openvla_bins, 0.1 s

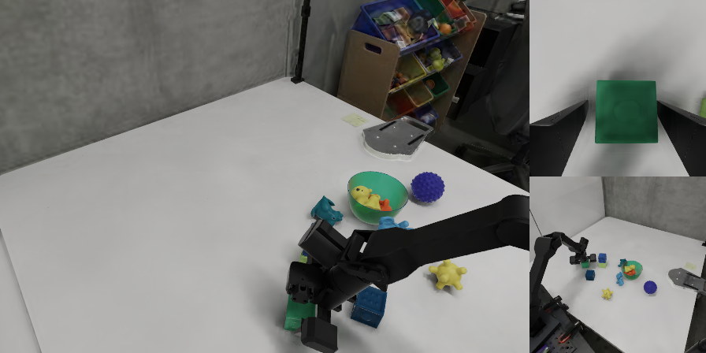R 72 265 678, -46 63 63, 16 -64 75, 78. Camera 675, 2 -76 -65

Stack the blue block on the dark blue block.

133 121 122 129 129 129 232
